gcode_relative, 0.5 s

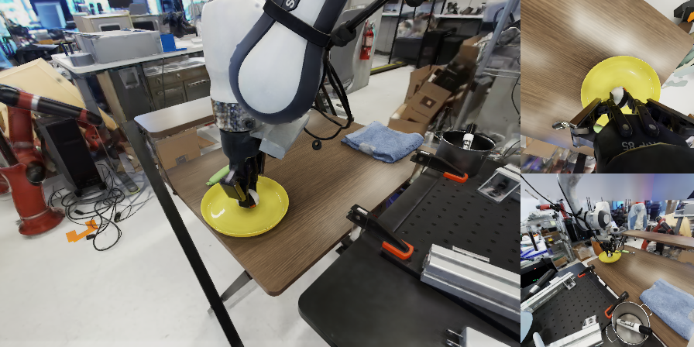R 542 224 32, -1 0 -100, -43 90 0, 32. Camera 209 456 379, 63 -51 -58, -65 -76 -4

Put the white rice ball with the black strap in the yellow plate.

G91 G1 X0.1 Y-0.2 Z0.8 A0.0 B0.0 C0.0 S72.1
